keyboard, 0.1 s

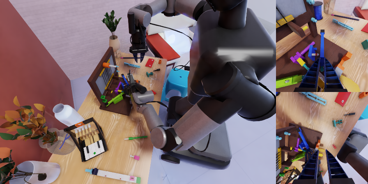R 2 563 652, 1 100 -3, 99 0 10, 21. L -78 714 543, -34 58 74, 91 0 42, 12. Camera 796, -1 83 56, 100 1 0

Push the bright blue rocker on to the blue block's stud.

L> a1 x3
